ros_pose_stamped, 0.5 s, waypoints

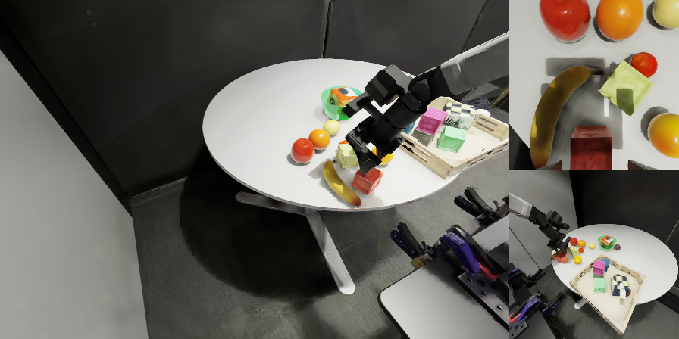R 354 73 84, 37 11 -92, 30 -95 0, 74. Camera 37 514 559, 67 -23 -71, -40 -91 -8
pose: {position: {x: 0.3542, y: 0.0733, z: 0.0843}, orientation: {x: -0.969, y: -0.149, z: -0.197, w: 0.028}}
gripper: {position: 0.0740}

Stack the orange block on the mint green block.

pose: {position: {x: 0.3524, y: 0.0747, z: 0.0396}, orientation: {x: -0.971, y: -0.149, z: -0.186, w: 0.028}}
gripper: {position: 0.0739}
